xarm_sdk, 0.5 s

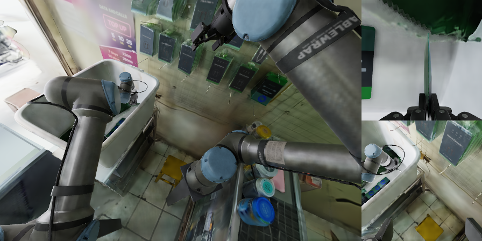R 370 -353 435, 48 3 -88, 2 -100 -2, 88. L 750 -125 -218, 16 -14 -98, 81 -54 21, 9. Camera -59 -40 663, 49 -36 -80, -37 -91 19
right.set_servo_cartesian([369.5, -352.8, 435.3, -179.0, -28.6, 0.9])
right.set_gripper_position(850)
left.set_servo_cartesian([749.5, -124.8, -218.0, 167.8, 1.5, 55.9])
left.set_gripper_position(83)

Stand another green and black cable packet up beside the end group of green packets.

left.set_servo_cartesian([741.6, -108.5, -187.5, 169.1, 2.3, 64.7])
left.set_gripper_position(0)
